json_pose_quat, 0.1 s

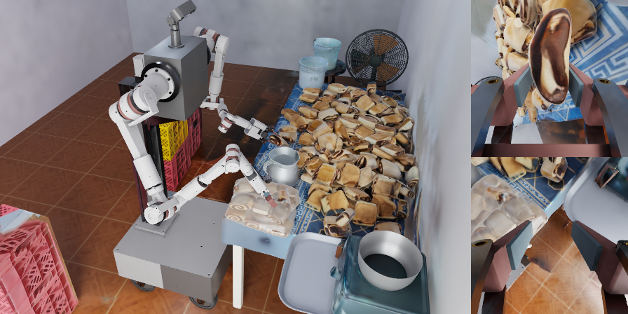R 561 -303 272, 38 32 -87, 64 -77 0, 50. L 427 335 152, 62 52 -59, -40 -43 -81, 39. Base. Head 0 52. Camera 827 -1518 1324, -26 78 -56, 95 32 0
{"right": {"position": [0.561, -0.303, 0.272], "rotation": [0.090, -0.908, -0.329, -0.244], "gripper": 0.050}, "left": {"position": [0.427, 0.335, 0.152], "rotation": [0.404, -0.821, 0.347, -0.205], "gripper": 0.039}, "base": [0.000, 0.000, 0.000], "head": [0.000, 0.909]}

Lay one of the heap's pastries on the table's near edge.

{"right": {"position": [0.561, -0.302, 0.272], "rotation": [0.090, -0.908, -0.329, -0.243], "gripper": 0.051}, "left": {"position": [0.415, 0.326, 0.152], "rotation": [0.412, -0.803, 0.382, -0.199], "gripper": 0.035}, "head": [0.000, 0.906]}
